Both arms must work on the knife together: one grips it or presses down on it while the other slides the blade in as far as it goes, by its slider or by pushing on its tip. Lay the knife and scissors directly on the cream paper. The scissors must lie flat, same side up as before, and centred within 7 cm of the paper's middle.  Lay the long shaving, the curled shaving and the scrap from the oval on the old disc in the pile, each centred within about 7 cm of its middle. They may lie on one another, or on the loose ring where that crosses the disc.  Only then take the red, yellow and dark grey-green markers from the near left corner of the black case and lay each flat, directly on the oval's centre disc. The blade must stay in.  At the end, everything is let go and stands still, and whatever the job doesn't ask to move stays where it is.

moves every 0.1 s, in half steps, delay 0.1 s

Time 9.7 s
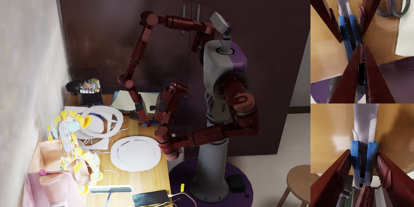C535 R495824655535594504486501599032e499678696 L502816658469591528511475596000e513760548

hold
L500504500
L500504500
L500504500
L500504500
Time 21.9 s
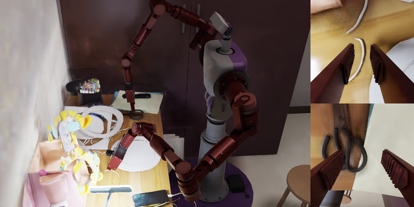C535 R472817686508600498499502600054e510662698 L446818562454588511522500598021e530746477

R522508462503506512500e528494454
R507502489e510498483
hold
hold
hold
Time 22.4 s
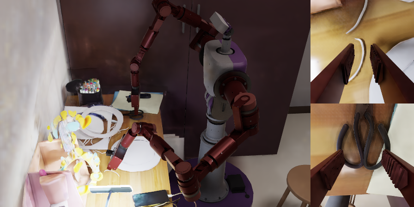C535 R476818679501600499503501600054e515660688 L446818562454588511522500598021e530746477

hold
R498510500500502500490 L498508500500496500506
R496518500500504500490 L498516502502494500506
R496520502502504500492 L498518504
R498520502502504500494 L500520502500496500500
R500520500e478514518 L500520500
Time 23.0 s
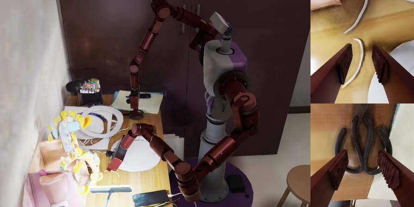C535 R475821679500600500505500600042e514662688 L445821563453588510520499598027e530747478

R500520500e476512524 L500520500
R500516502 L500516500
R500510500 L500512500
R500506500500500500460 L500506500500500500473
R500504500500500500460 L500502500500500500473
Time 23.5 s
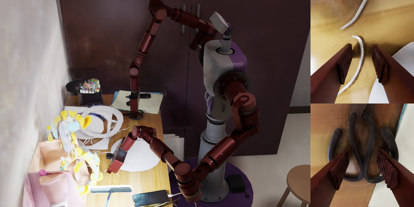C535 R475825679500600500506500600032e510665690 L445824563453588510519499598017e530749479

R500500500500500500476 L502502500500500498493
R500500500500500500476
R500500500500500500476
hold
R502492502e499492512 L500490500
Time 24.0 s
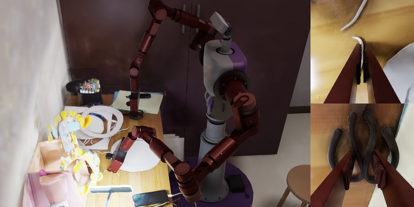C535 R475825679500600500506500600024e510665690 L445824563453588510519499598002e530749479

R504482502e505484514 L500480500
R510482505 L502474500
R513482507 L504474500
R508480505 L504474500
R502478502 L504474500
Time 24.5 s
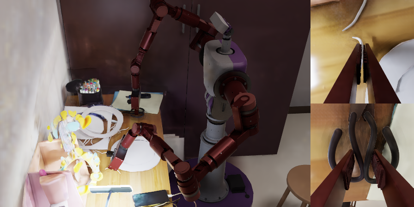C535 R477822680500600500506500600024e512662693 L446820563454588510519499598002e529747479

R500476500 L504474500
R500476500 L506474501
R500488500e503490514 L504480500
Re495498516 L502488500
L502490498
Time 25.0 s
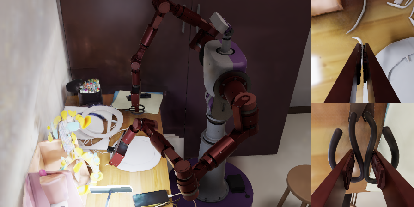C535 R477817680500600500506500600024e514658694 L447814563454588510519499598002e529745478

L502490500
L500492500
L500494500
L502496500
L502494500
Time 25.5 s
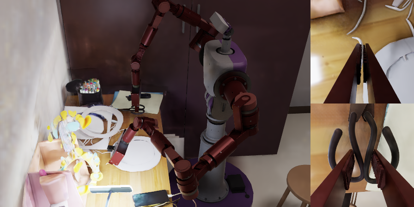C535 R477817680500600500506500600024e514658695 L448812563454588510519499598002e529744478

L500494500
Re495500514 L500494500e502510500
Re495500514 L502496500e504512500
L502496500
L500496500
